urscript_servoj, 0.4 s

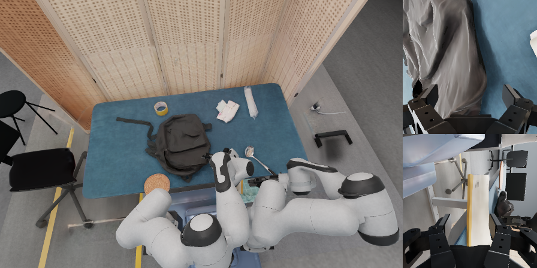R joints 70 -40 -137 -158 11 127 71, 197 -268 24, 9 93 -35, 4 35 94, 50. L joints 48 -51 -113 -140 -11 137 -64, 328 -23 68, 41 58 -70, -40 -58 -71, 82. Camera -115 6 1225, 48 0 -88, -4 -100 -2
servoj([1.2272, -0.6985, -2.3851, -2.7603, 0.1921, 2.2203, 1.2374]) # right
rq_move(106) # right
servoj([0.8445, -0.8947, -1.9663, -2.4397, -0.1940, 2.3940, -1.1159]) # left
rq_move(8) # left

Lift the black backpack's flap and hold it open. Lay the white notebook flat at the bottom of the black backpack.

servoj([1.2311, -0.7555, -2.3905, -2.8567, 0.2141, 2.3873, 1.2287]) # right
servoj([0.9226, -0.9036, -2.0137, -2.4793, -0.2058, 2.4937, -1.0910]) # left
rq_move(7) # left
